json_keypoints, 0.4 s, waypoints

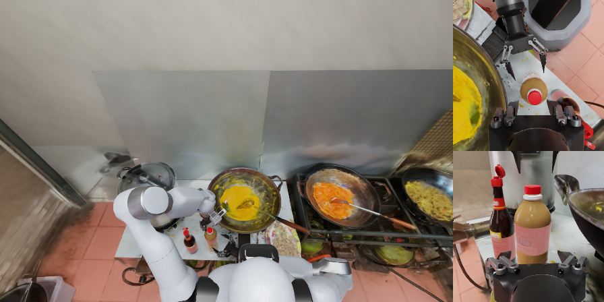R 341 155 151, 52 78 -34, 83 -56 0, 89. L 363 183 298, 1 1 -100, -68 73 0, 54. Camera -83 59 1382, 68 3 -73, 2 -100 -2
{"right": {"points": [277.8, 61.1, 192.7, 295.4, 185.1, 151.5, 386.0, 124.1, 151.4]}, "left": {"points": [361.3, 182.5, 418.1, 337.2, 210.7, 298.0, 387.8, 156.2, 298.1]}}

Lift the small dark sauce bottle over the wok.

{"right": {"points": [260.5, 51.6, 255.0, 276.6, 175.9, 213.9, 368.2, 115.4, 213.2]}, "left": {"points": [360.6, 182.5, 418.1, 326.5, 196.7, 297.9, 397.3, 170.0, 298.5]}}
